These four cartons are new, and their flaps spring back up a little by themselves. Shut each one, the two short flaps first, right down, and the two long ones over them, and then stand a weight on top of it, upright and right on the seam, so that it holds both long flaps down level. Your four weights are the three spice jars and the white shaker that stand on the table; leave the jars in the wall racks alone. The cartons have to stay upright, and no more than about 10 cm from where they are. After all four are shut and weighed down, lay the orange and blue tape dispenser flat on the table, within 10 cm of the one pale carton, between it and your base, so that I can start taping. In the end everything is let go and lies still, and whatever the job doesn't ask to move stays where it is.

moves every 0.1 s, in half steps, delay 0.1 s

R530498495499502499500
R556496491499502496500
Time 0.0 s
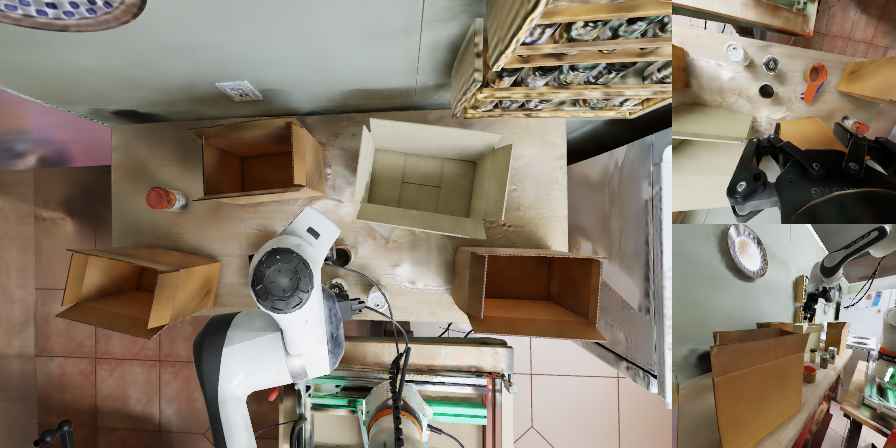C599 R447693236479598505403480486088e495597121

R613494481498504493500
R658490472498506490500
R687484461498506487500
R699482456498506487500
R697482451498506487500
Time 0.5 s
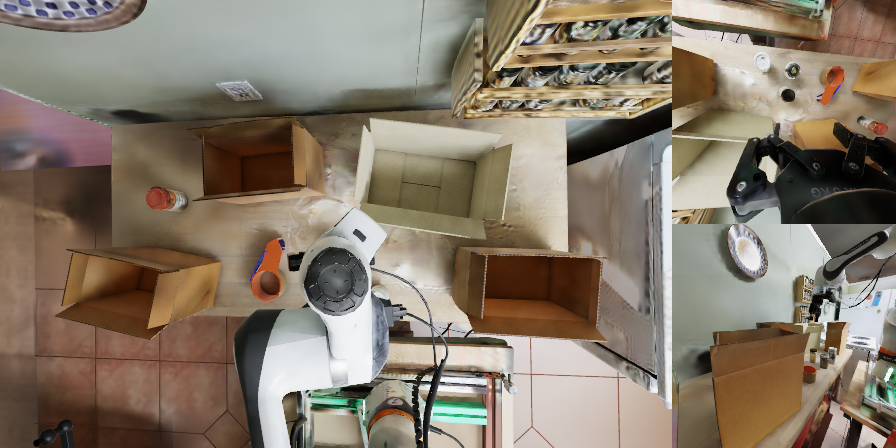C599 R469692234483599503402483491088e497598117

R694484451498504487500
R692484452498504487500
R690486453497504486500
R689486454497506486500
R687486456497506486500
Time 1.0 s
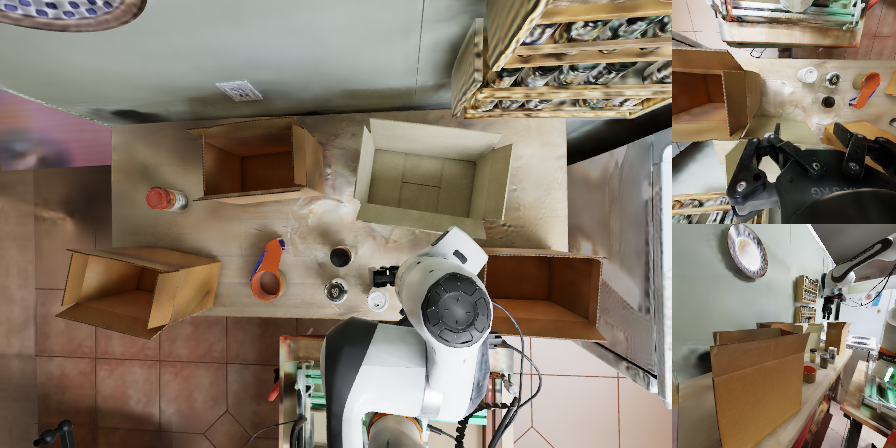C599 R505690227491600502400491497088e497601109

R675486460497504486500
R662482465496504487500
R624482475496502490500
R592484483496500493500
R555488492494498494500
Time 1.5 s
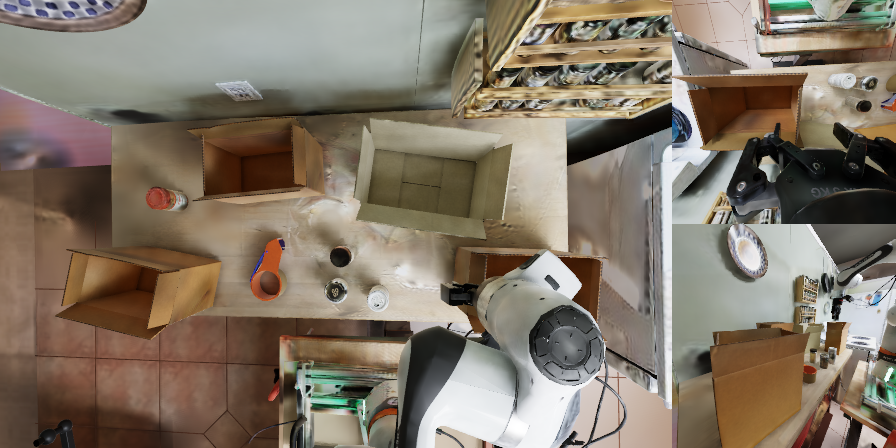C599 R534689221497600503400497502088e496601107

R532490495496498496500
R521492498496496496500
R517492497496496496500
R517490497
R517490497
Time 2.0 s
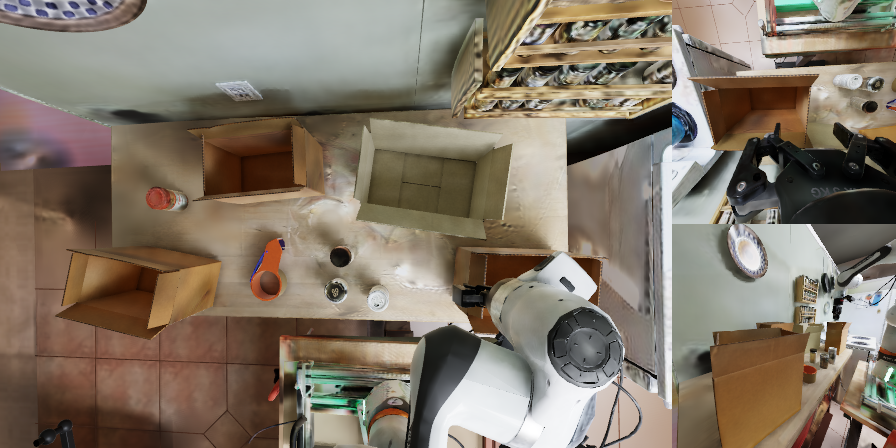C599 R538688220498600502400498502088e496601108

R514492497
R510494498
R506498500
hold
hold
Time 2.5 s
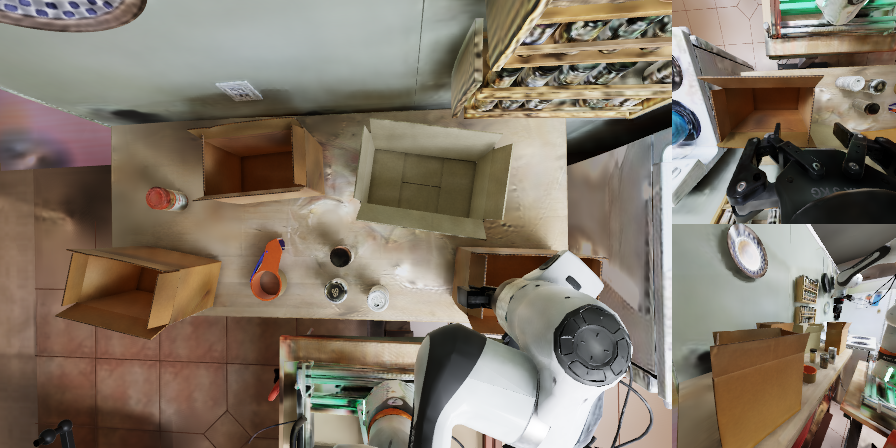C599 R540687220500600500400500501088e496600109

hold
hold
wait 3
R506524500
R511548500
R513582501
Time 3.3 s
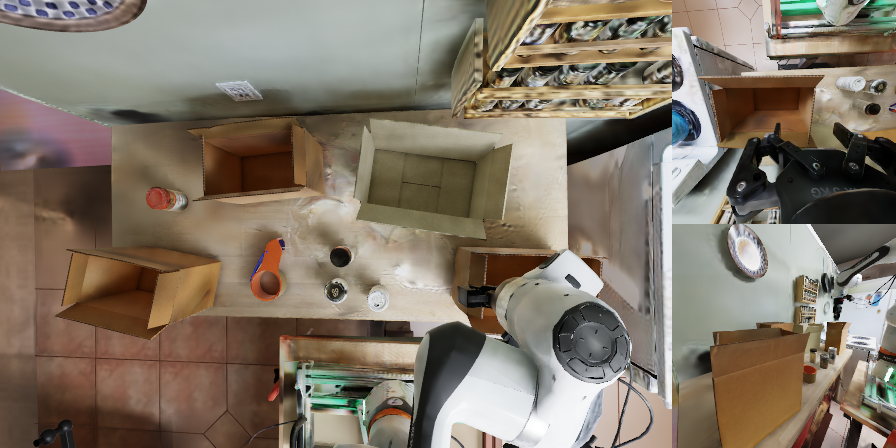C599 R540688220500600500400500501088e496600110

R510610504
R537600502
R562580499
R575574500
R574580502
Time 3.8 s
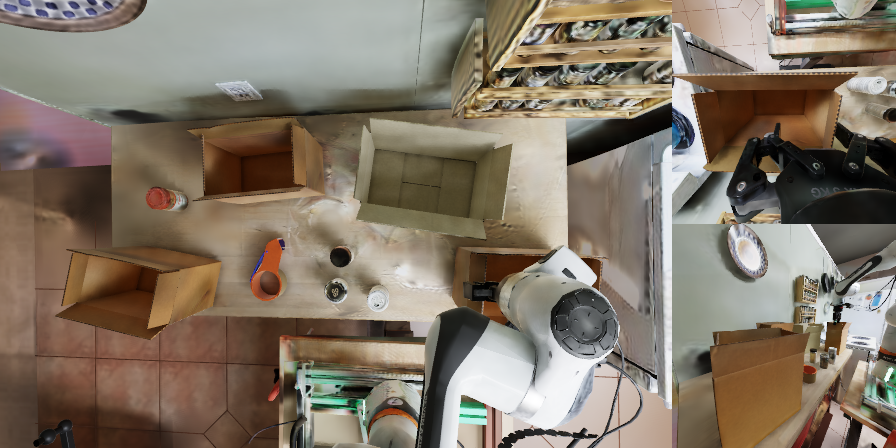C599 R546702220500600498400500501088e498598117

R548582505
R526582505
R511516505
R507452504
R520390505506500500500
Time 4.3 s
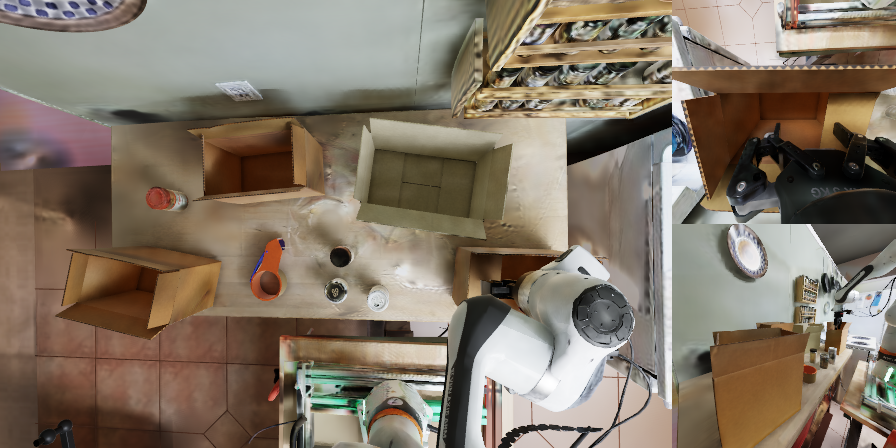C599 R555713219500600498400500501088e501597125

R531352502
R571374499
R607412495
R631466494
R641504495
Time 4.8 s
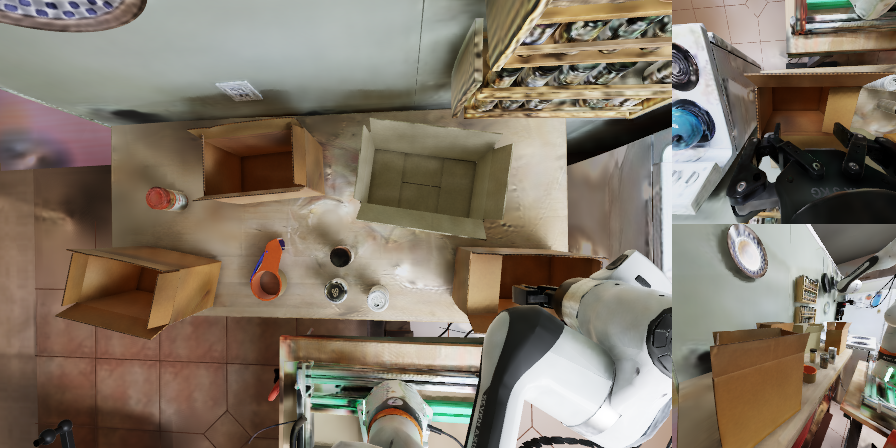C599 R566692220501600501400501501088e500597122

R600552503
R554588513
R483584523
R431568522
R406570520506502503500
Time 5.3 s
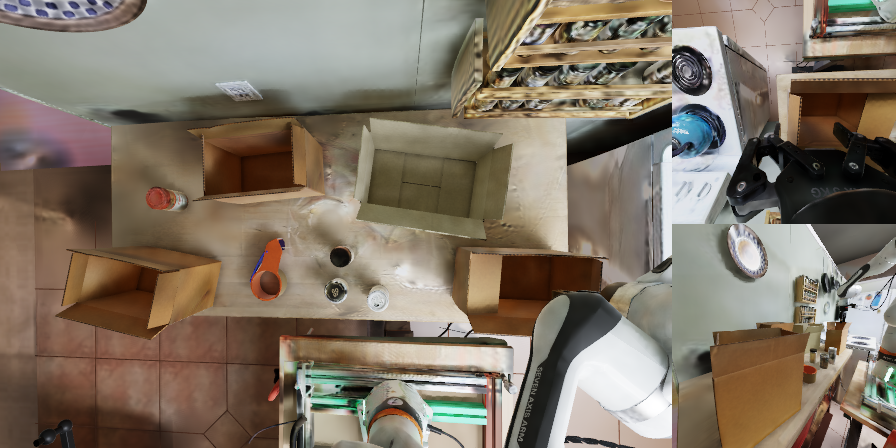C599 R580700218500600497400500500088e504597132

R398576516510504501500
R424578510510504501500
R446574504510504501500
R465510502510504501500
R473450505507506501500
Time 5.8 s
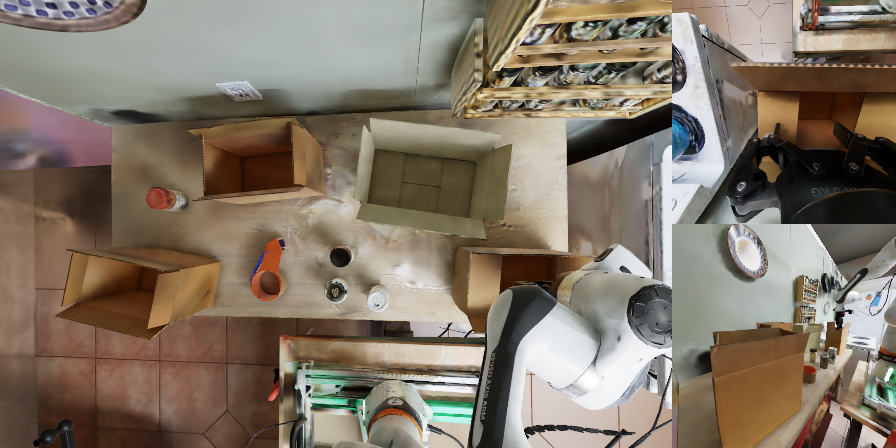C599 R568713219500600497400500498088e503597132

R475392515508506500500
R471354519507506501500
R471366553506504500500
R472394584506504500500
R471442608
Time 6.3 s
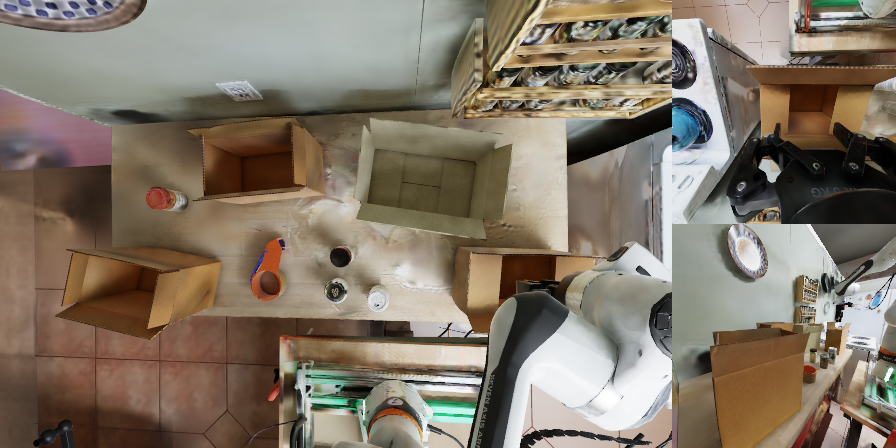C599 R566695223500600500400500499088e501597127

R471480622500506503500
R479504605497506503500
R487512585497506503500
R492510554499506504500
R493504533500506503500
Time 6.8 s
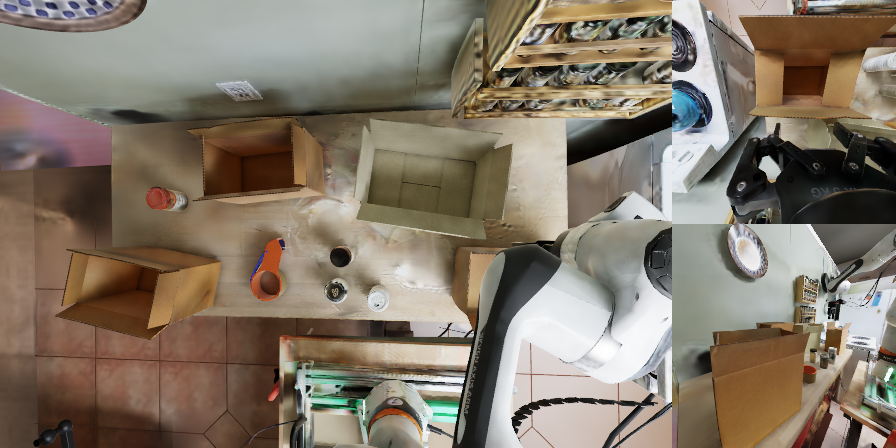C599 R562690239501600500400501498088e503597137

R493498519501506504500
R490494513501506504500
R487494510503506506500
R487496510503506506500
R490498507501504504500
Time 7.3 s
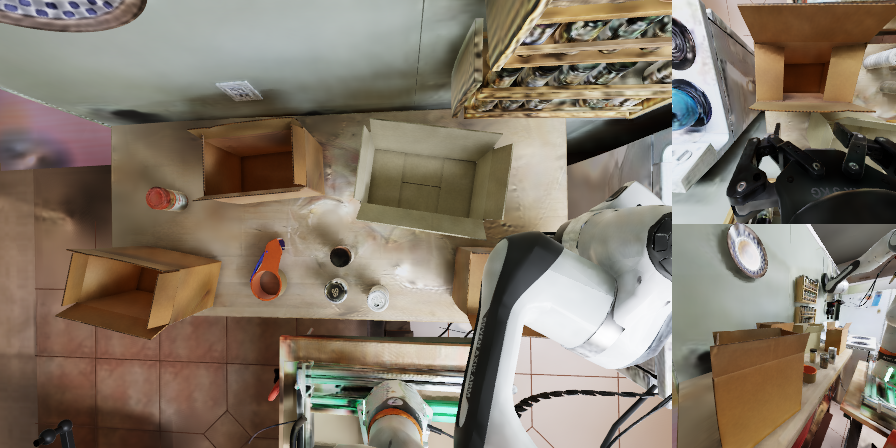C599 R562690242501600500400501499088e503597140

R494500506
hold
hold
hold
hold
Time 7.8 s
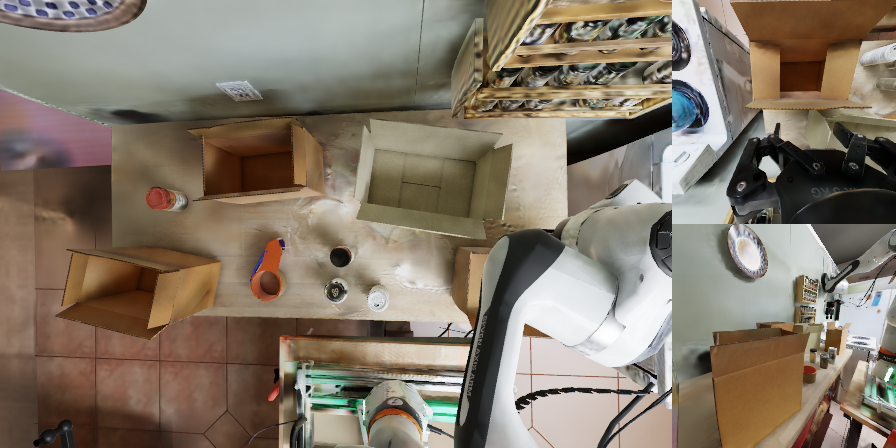C599 R561690243499600500400499501088e503597141

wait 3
R499520499
R497540497
R497560497
R497574497
R497562475
R495544451
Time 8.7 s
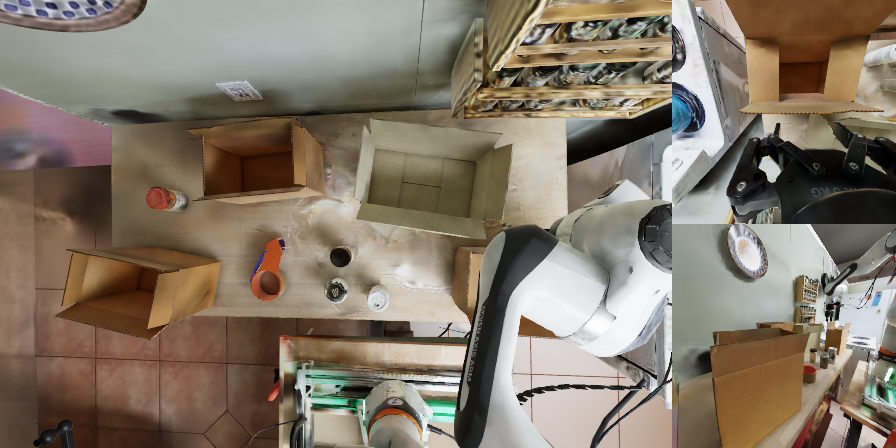C599 R561697242499600498400499501088e504597142

R495536434506500497500
R494534425507498496500
R495546428507498496500
R493558432507496496500
R493502441507496496500
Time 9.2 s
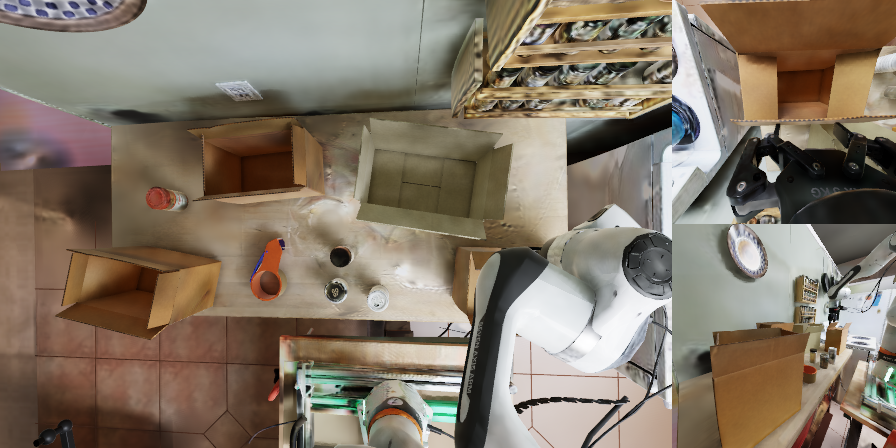C599 R561705233497600498400497503088e504597138

R495442445506496494500
R494400419507496496500
R491382386506496494500
R490410343506498494500
R484448312506498494500
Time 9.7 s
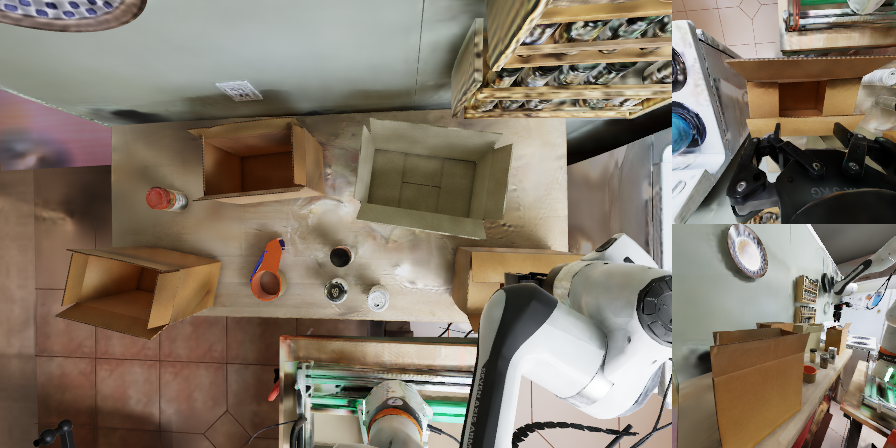C599 R561695222497600498400497503088e501598124

R478490307506496494500
R471516314506494494500
R474556372506492494500
R479588427506492494500
R487576504506492494500
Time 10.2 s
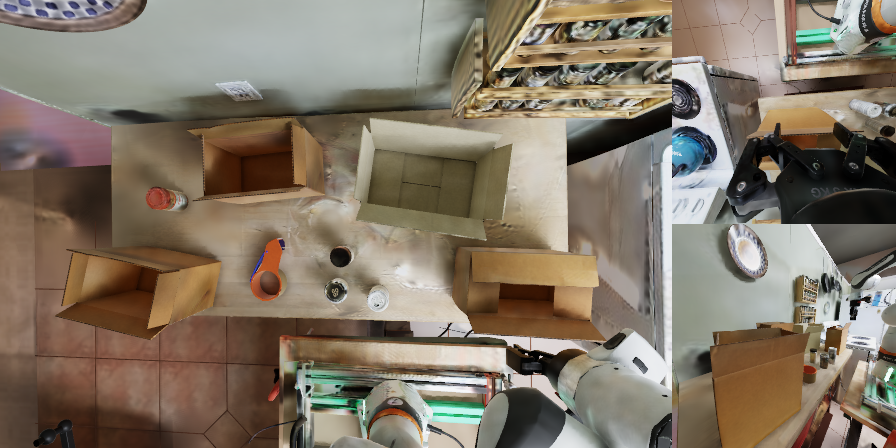C599 R559693192497600498400497505088e492604099

R498552562504492493500
R507534596501494493500
R509530614500496494500
R510552607
R514574595
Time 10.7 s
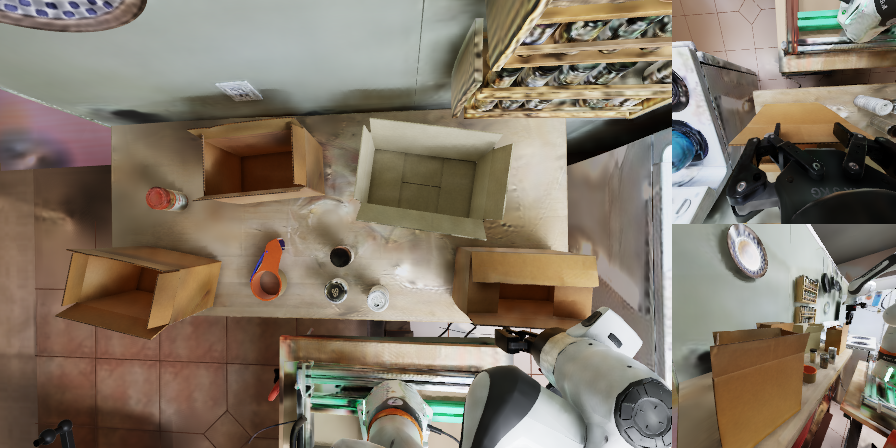C599 R557701202498600501400498502088e495603104

R514564563
R513544535
R510520518
R509504511
R504498510506500497500
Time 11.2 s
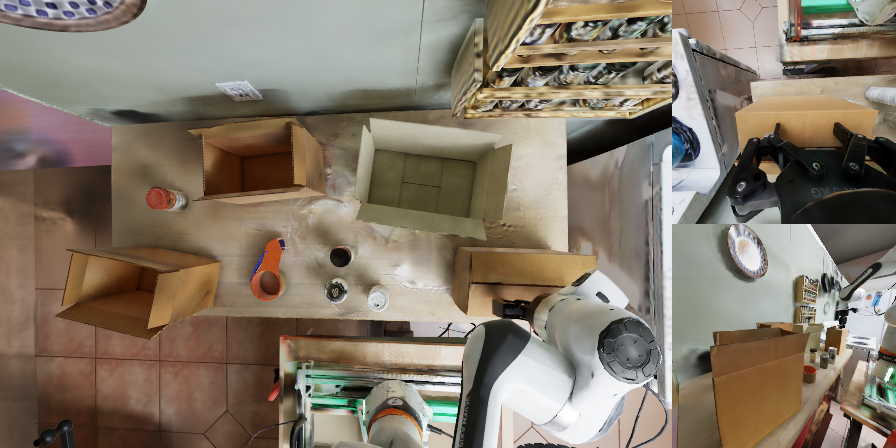C599 R559710211498600498400499501088e500598118

R503498508506500497500
R500500506
hold
R497502497
R496502496
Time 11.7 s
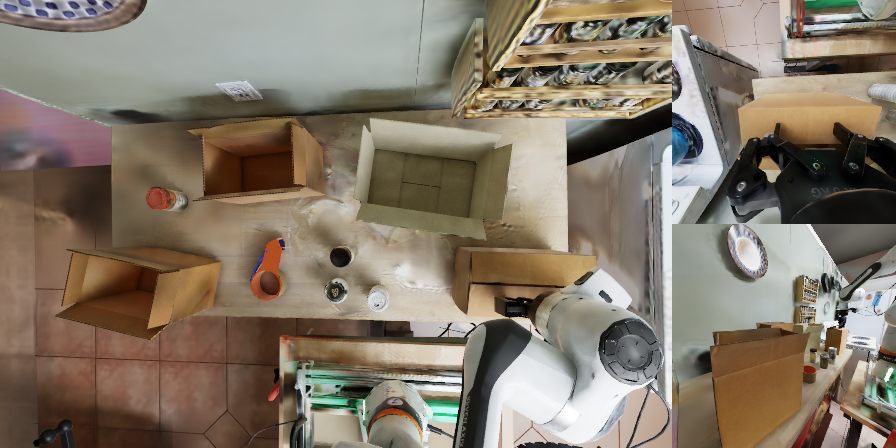C599 R560709212500600500400500501088e500598118

R496504496
R496502496
R496502496
R499500496
hold
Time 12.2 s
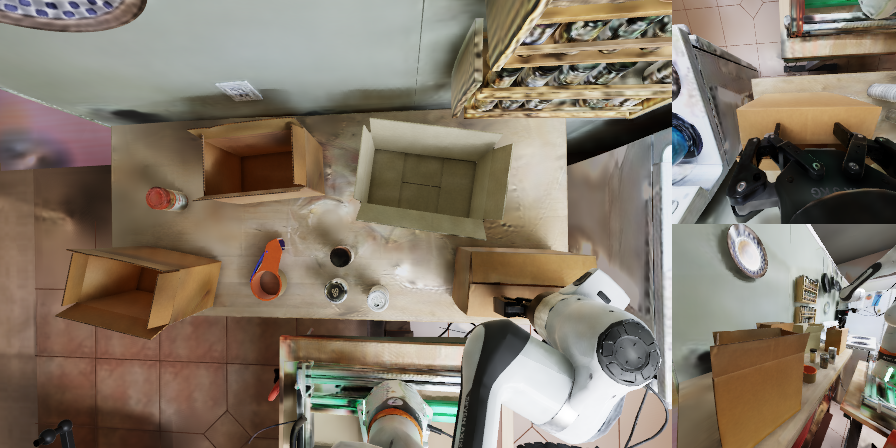C599 R559710212500600500400500501088e500598118

hold
hold
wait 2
R491476497500496500500
R480450498500494500500
R435430493500488500500
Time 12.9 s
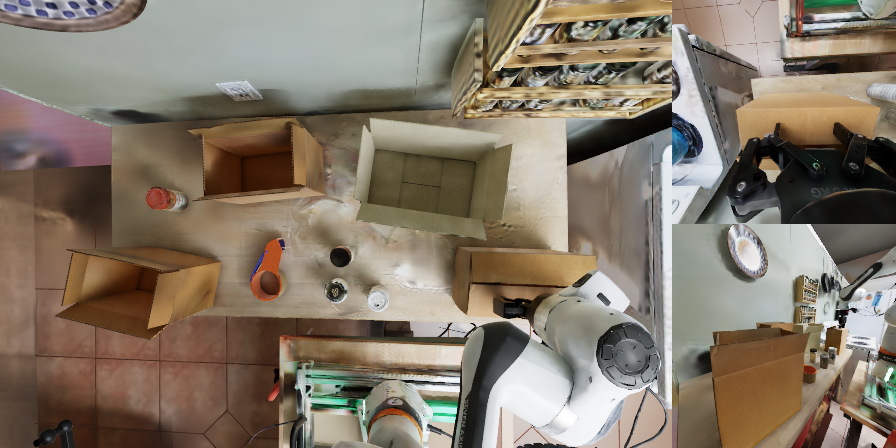C599 R559709212500600501400500501088e499599116

R394416486497482500500
R377426484497482500500
R371444481499484501500
R354472478500484503500
R337492476501484504500
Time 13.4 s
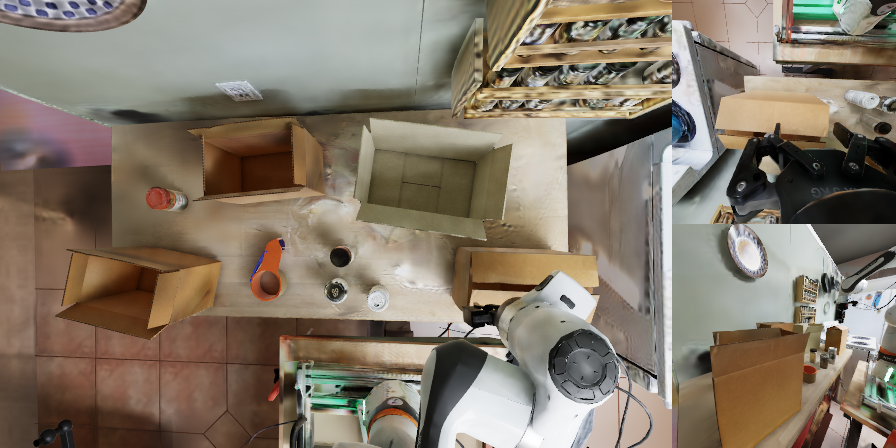C599 R542697211501600500400501492088e495602104

R323518473499480504500
R316540472499480504500
R337554473499480504500
R362560475500484503500
R378570482500484503500
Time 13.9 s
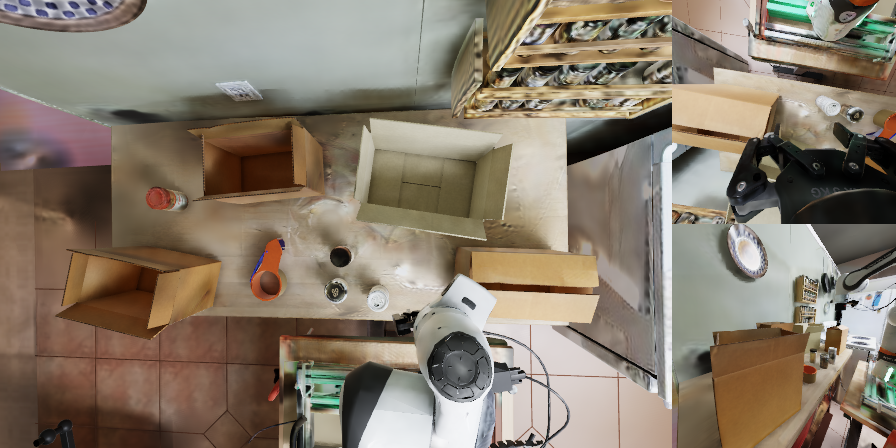C599 R512702208501600500402501480088e494608092

R380578486501482504500
R381590488500482503500
R382598489500484503500
R412588493499488501500
R441574495497490503500
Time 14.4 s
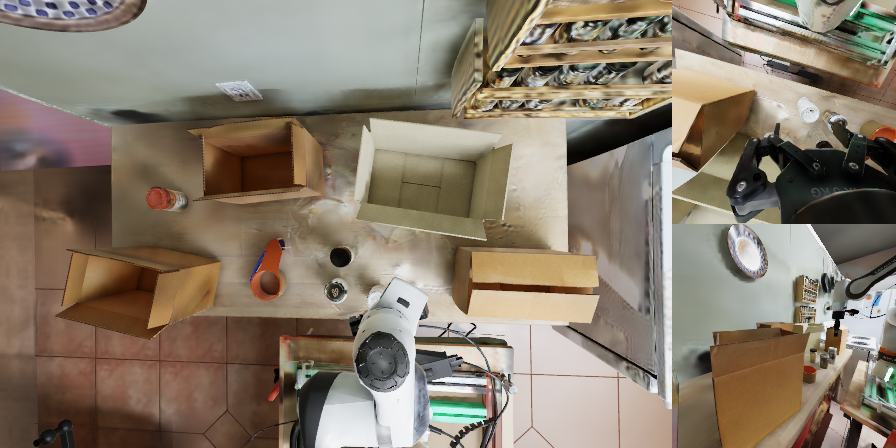C599 R491718205501600502405501470088e498608092

R466546501497494503500
R479522505
R483508506
R483500506
R485498505
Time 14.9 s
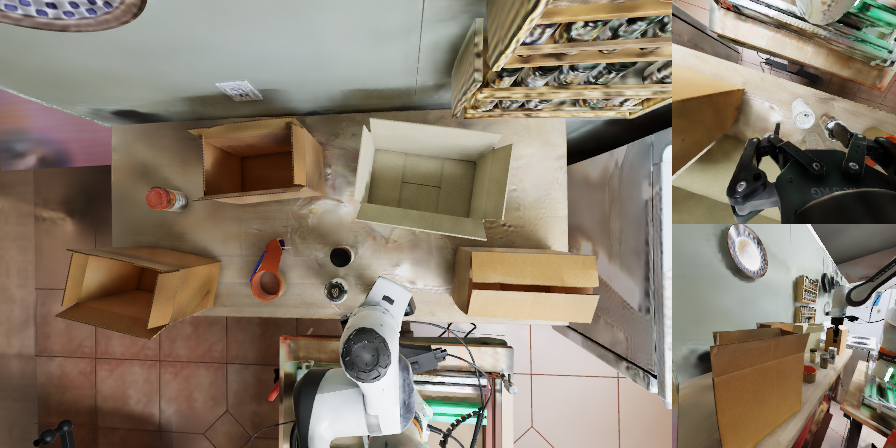C599 R487725205501600501405501467088e499605098

R483498503
R486498503
R490498504
R494498506
R497498506
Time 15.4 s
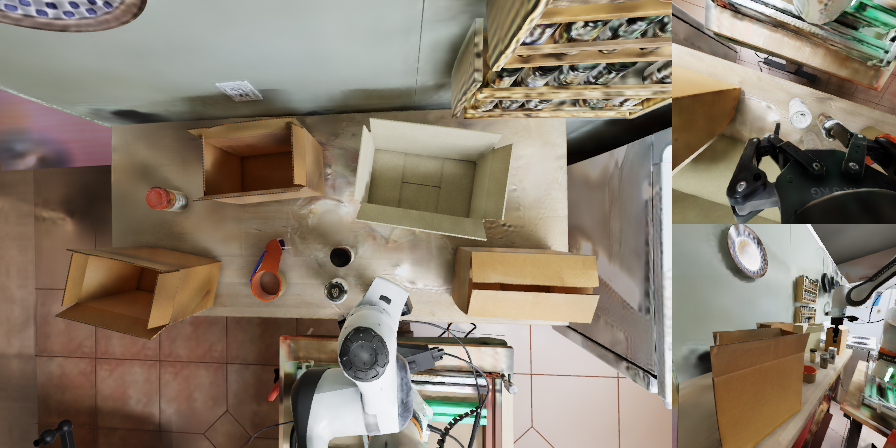C599 R485726204500600501406500467088e499605098

hold
hold
hold
hold
hold
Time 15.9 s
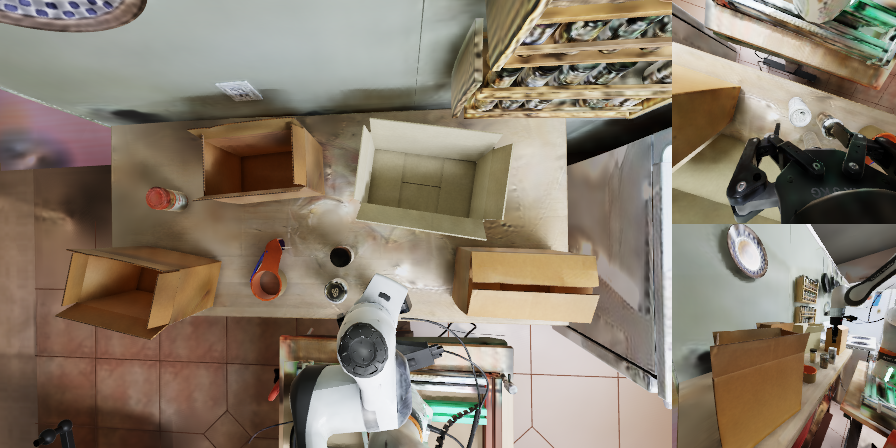C599 R485725205499600500406500467088e499604101

hold
R501528499
R500558500
R500596503
R500622503
R500608500
R501584499
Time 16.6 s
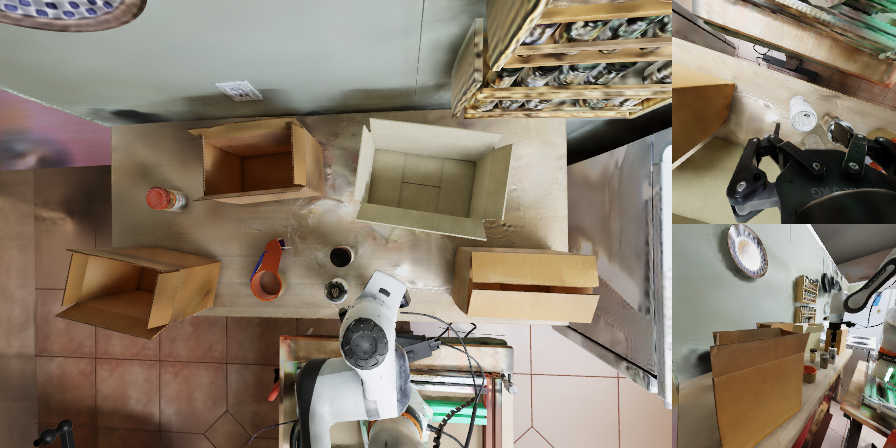C599 R485736207499600502406500467088e498600111

R501554499497500500460
R503530500497500500460
R503512503500500500460
R504502504501500501460
R504500504503500500460
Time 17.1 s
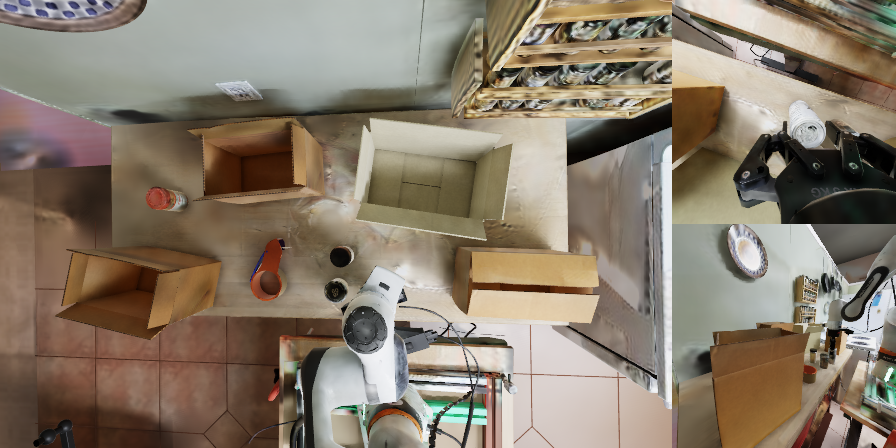C599 R484745206499600499406499467061e496597125

R504500501503500500460
R504480501501502499460
R506458500501504499460
R510406501500508500460
R514356500501510501490
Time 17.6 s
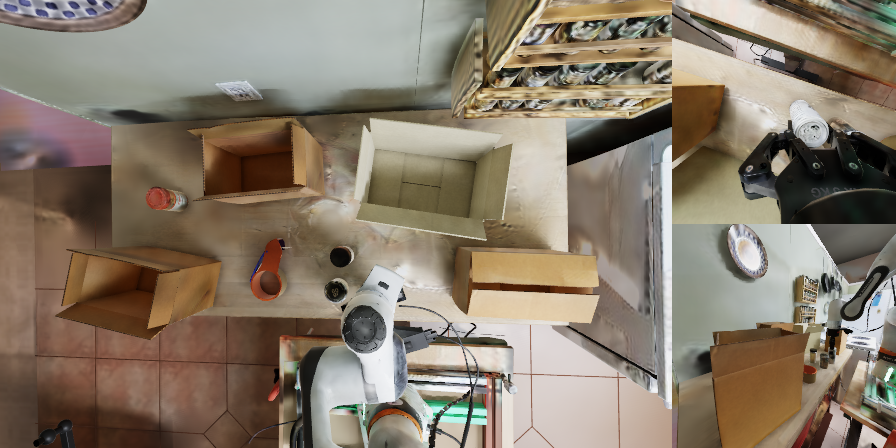C599 R484743207500600499405499467050e495598122

R527314501503514500490
R538294501506516500490
R561294498506520500490
R579302499506522500490
R598332500503520497490
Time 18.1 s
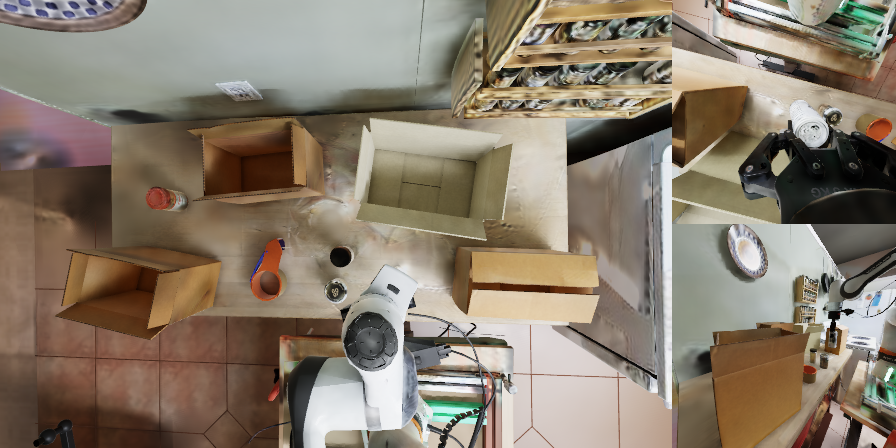C599 R489712210498600499403498475050e496605098

R609356502500516497490
R613384504499514496490
R615400508497512497490
R636404512496514496490
R656404517494514497490
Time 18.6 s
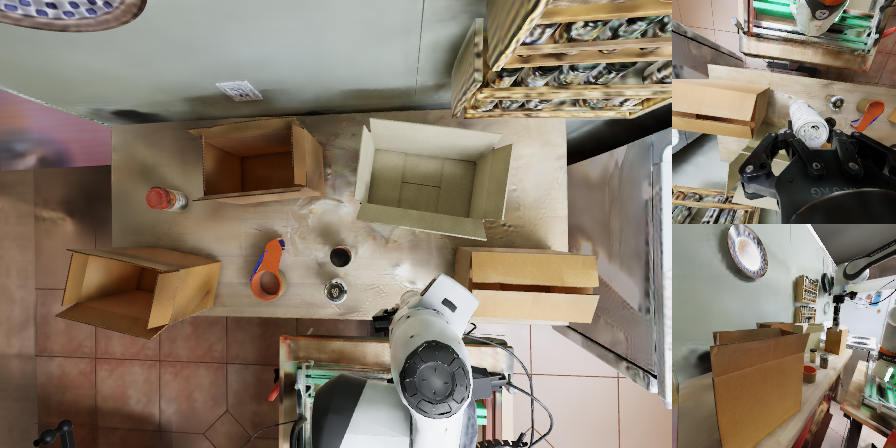C599 R506688212498600503401499485050e494609091

R674416521493516496490
R684432525491516497490
R669458524491514497490
R650478520490510499490
R646496519489512497490
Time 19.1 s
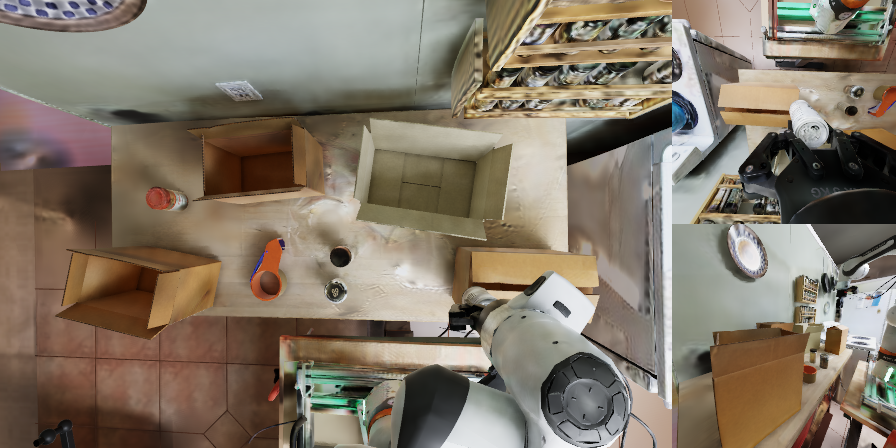C599 R534675216498600505400498494050e495604100

R652504521490514496490
R632512519493510496490
R609518517494508494490
R571514510494504494490
R542506502496502496490
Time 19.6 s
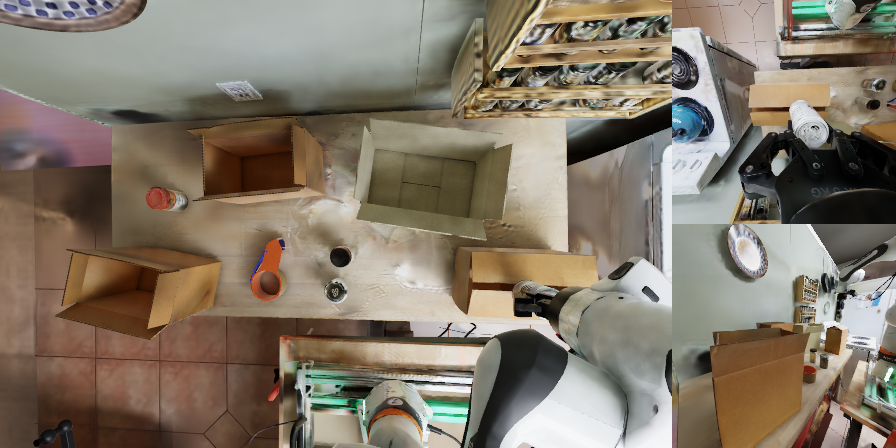C599 R555677220497600502400497501050e498599113

R527498498497500494490
R521494495
R520494494
R518494493
R517496494
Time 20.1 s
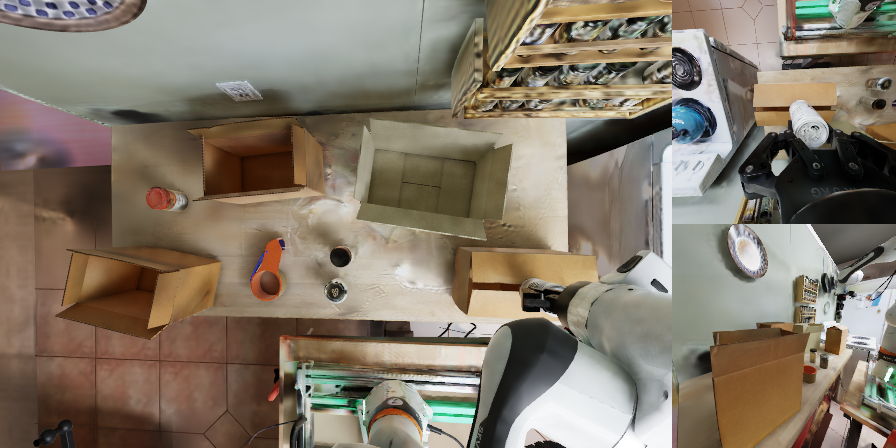C599 R558677221498600501400498501050e499598116

R510498496
R506498497
hold
hold
hold
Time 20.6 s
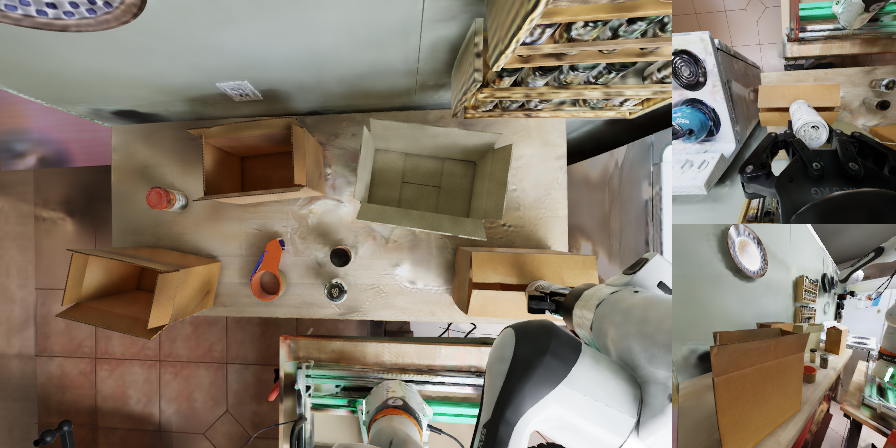C599 R560677220500600500400500501050e499598117

hold
R499524504
R499546510
R499566510
R497582506
R496574501
R493562499
R493540499
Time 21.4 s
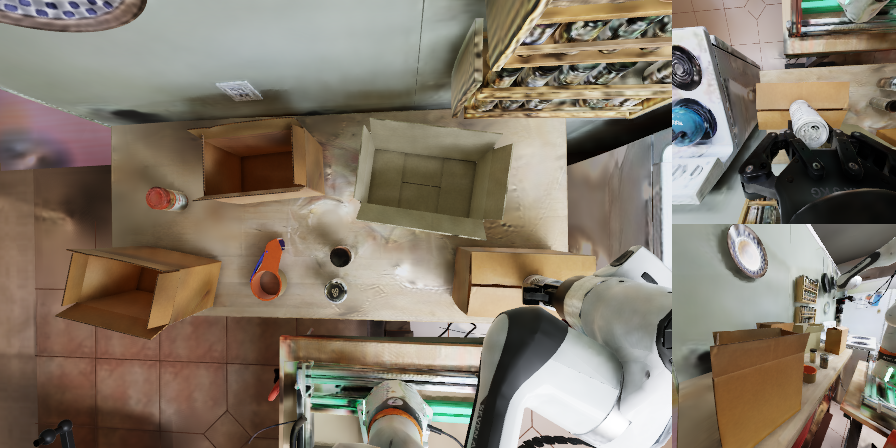C599 R561687222500600500400500501050e500598119

R494524497
R494514497
R494510497
R494510497
R494510497
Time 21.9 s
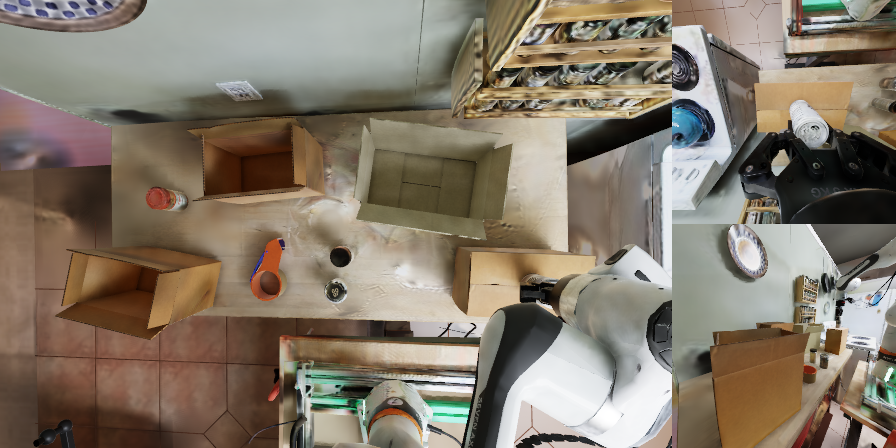C599 R561689222500600500400500501050e500598120

R493510496
R494506497
R494504497
R494502497
R494502497
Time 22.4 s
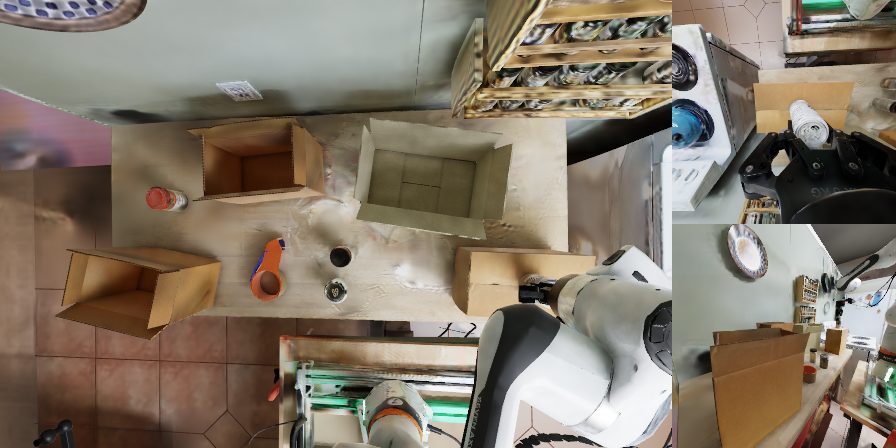C599 R561690222500600500400500501050e500598120

R494502497
R496502499
R496502499
R496502499
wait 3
R497502500499500501538
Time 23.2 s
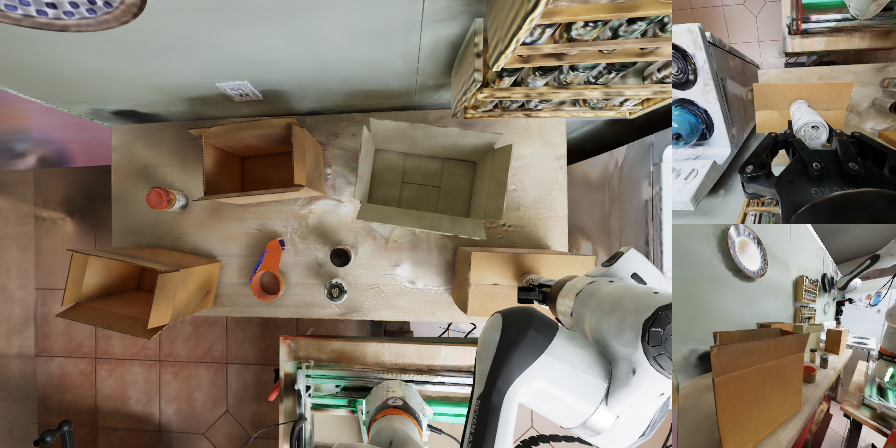C599 R560690221500600501400500501050e500598119

R499500499499500501538
R499500499499500501538
R501496501500502500530
R506460503500502500521
R506428503500502500512
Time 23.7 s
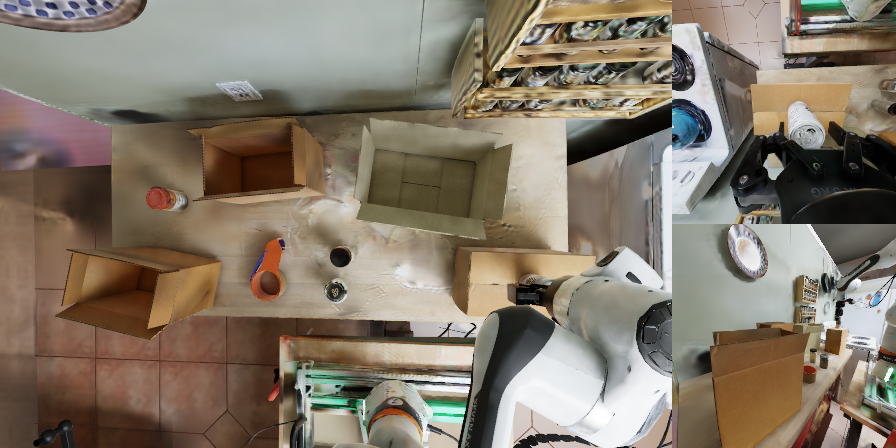C599 R559691221499600500400499500080e500598119

R495424531500504500500
R485432561
R464470615503510500500
R449506659501516501500
R444536690500518500500
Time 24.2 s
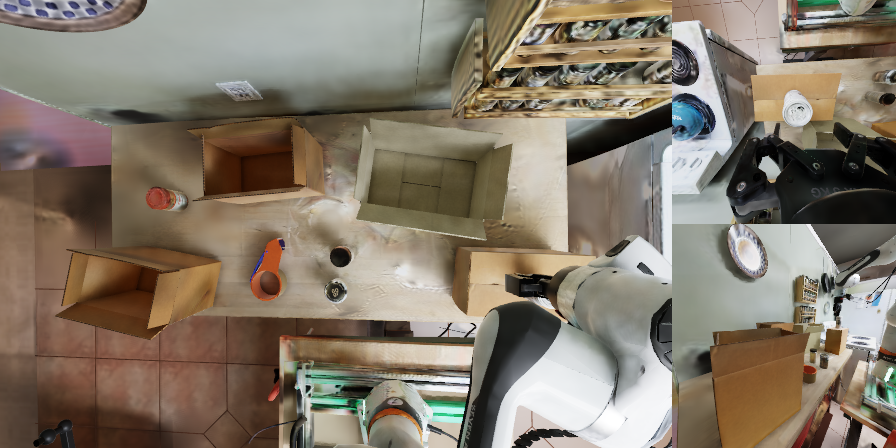C599 R556682229499600503400499503088e500598122

R448554709499518499500
R455558704499516499500
R462554694499514499500
R477540656500512500500
R488526622500510500500
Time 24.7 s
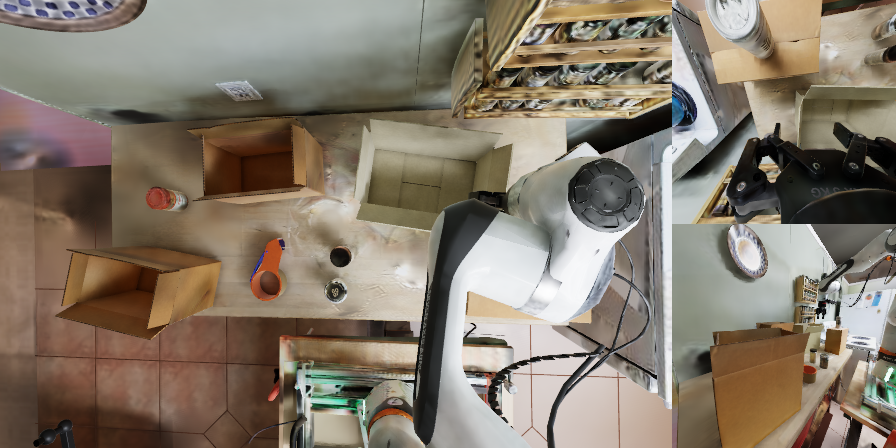C599 R544691260500600504401500511088e502597146

R499512579501508501500
R504502551
R505496532
R503496523
R502496518
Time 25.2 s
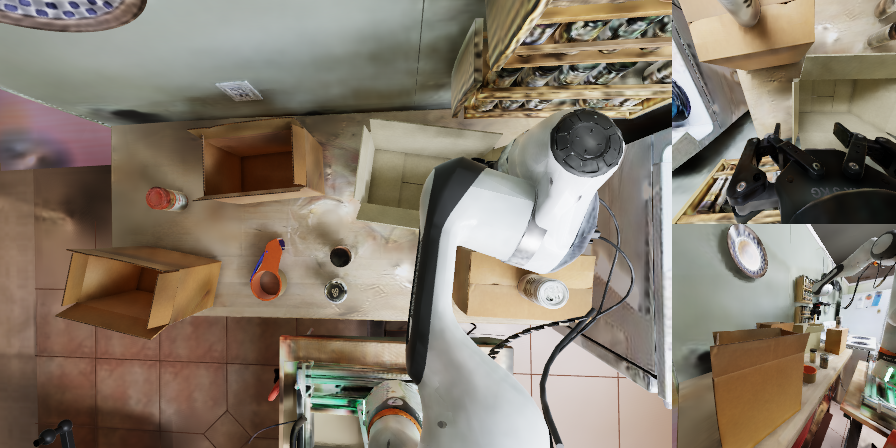C599 R542693270501600504401500514088e501600158

R502500516
R503504511
R503504506
hold
hold
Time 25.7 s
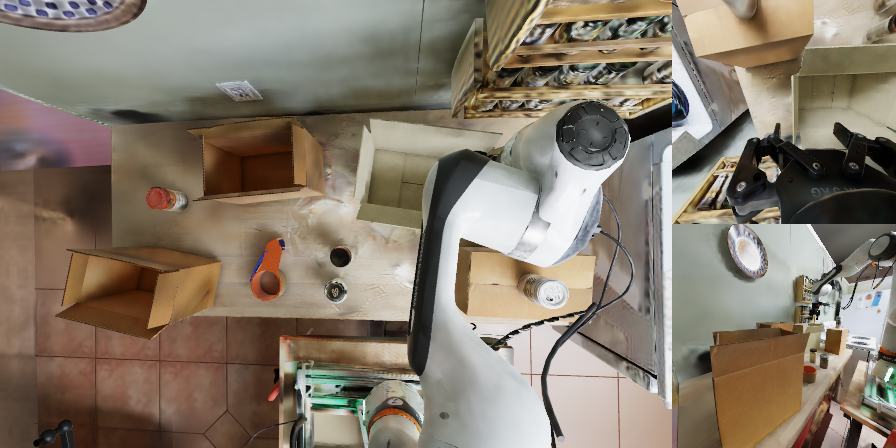C599 R543693273500600504401499515088e502600160

R497498497
R497496494
R497498494
R499498496
R499498496
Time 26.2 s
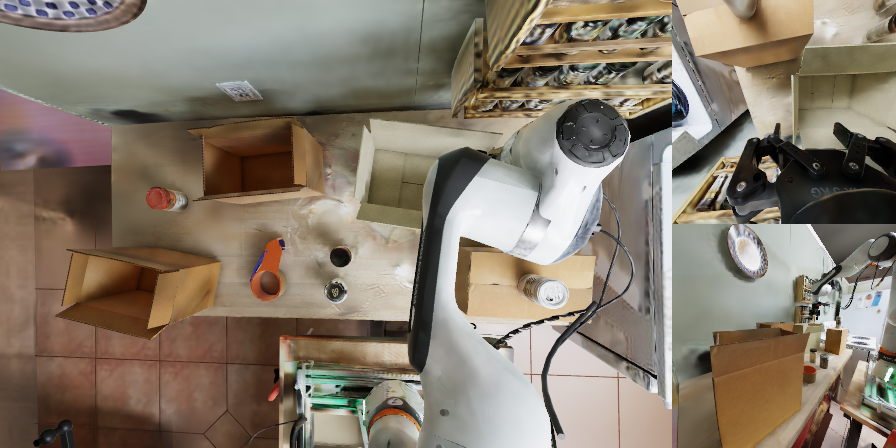C599 R543693273500600504401499515088e502601160

R499498496
R499498496
R499498496
R500498497
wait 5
R487524493497496500500
R474548486494494500500
R474580489494496500500
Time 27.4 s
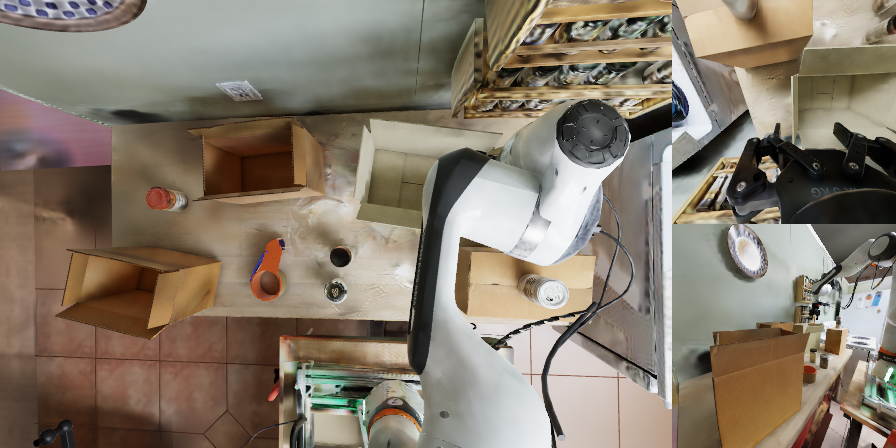C599 R542694272500600503401499515088e502601160

R483606495494496500500
R458584509
R428556520
R404546527504500499500
R394548529508500497500
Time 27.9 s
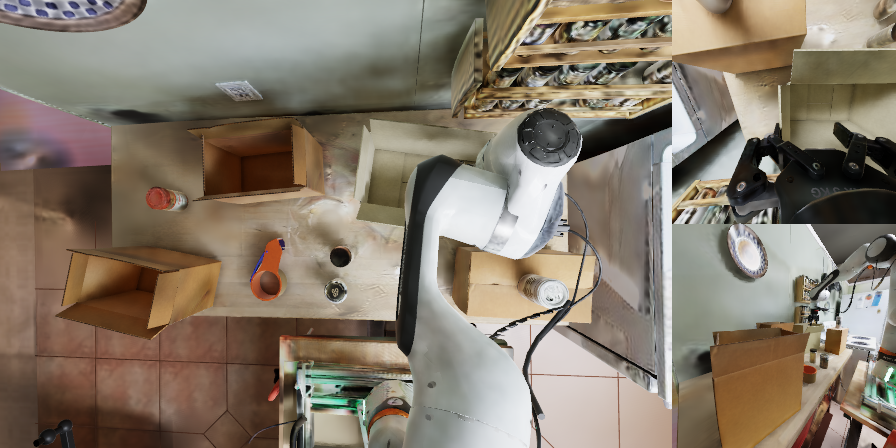C599 R534707270499600498401499513088e501602163

R406572523510502496500
R420592517511502497500
R449582512508502497500
R473566508504502499500
R489542509
